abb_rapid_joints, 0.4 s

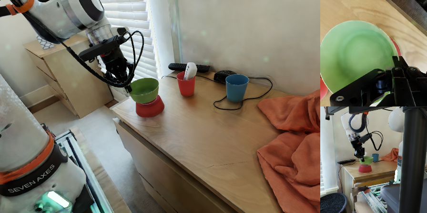R joints 7 -5 27 -155 -25 140 11, 321 159 106, 4 -34 -94, -69 67 -27, 3. Camera 115 -388 442, 40 68 -61, 78 -60 -16
MoveAbsJ [7.4,-4.5,27.4,-155.2,-25.2,140.0,10.9], vmax, fine, tool0;
g_MoveTo 3.3;

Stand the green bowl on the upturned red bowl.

MoveAbsJ [6.4,-0.5,26.9,-153.6,-28.1,142.4,12.5], vmax, fine, tool0;
g_MoveTo 0.0;
